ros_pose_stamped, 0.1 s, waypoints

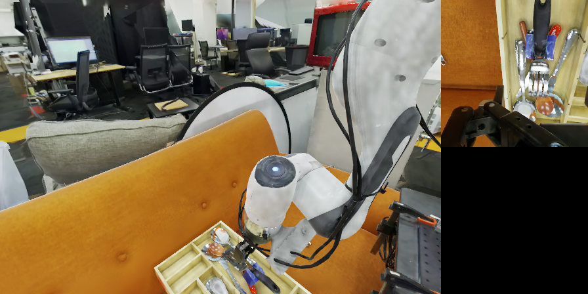R 502 222 282, 18 -19 -97, 23 96 -15, 86. Camera 324 582 836, 54 -68 -49, -80 -61 -4
pose: {position: {x: 0.5023, y: 0.2217, z: 0.2825}, orientation: {x: 0.106, y: 0.986, z: -0.086, w: 0.100}}
gripper: {position: 0.0864}

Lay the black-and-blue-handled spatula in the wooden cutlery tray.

pose: {position: {x: 0.5023, y: 0.2212, z: 0.2853}, orientation: {x: 0.106, y: 0.986, z: -0.087, w: 0.101}}
gripper: {position: 0.0866}
